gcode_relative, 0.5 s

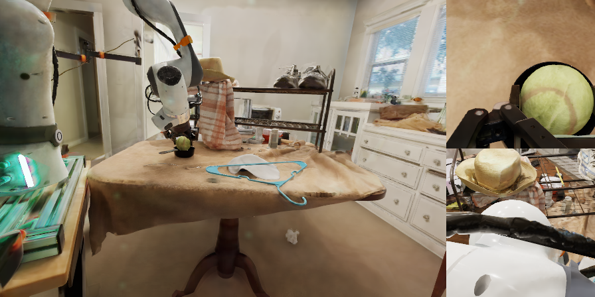R 443 178 65, 33 60 -73, 87 -49 -1, 63. Camera 174 -644 256, 48 85 -24, 88 -48 6

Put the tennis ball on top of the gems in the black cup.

G91 G1 X0.1 Y0.7 Z0.5 A0.1 B-0.4 C0.0 S23.2
